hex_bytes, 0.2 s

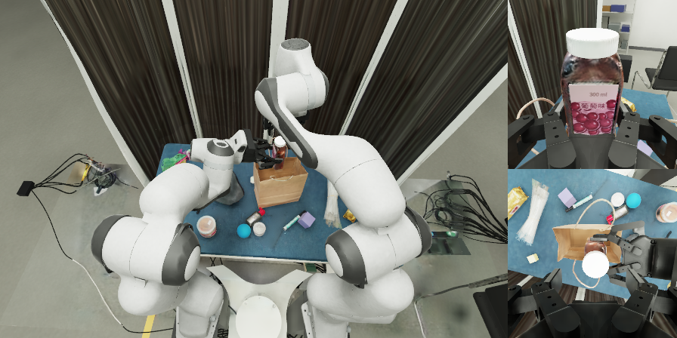R 106 734 618, 1 100 -1, -98 0 -20, 75. L 97 868 618, 92 34 20, 21 0 -98, 53. Camera 1229, 1 85 53, 100 -1 0

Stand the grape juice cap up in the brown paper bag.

80681188F8008008001C4800800800800800800D96
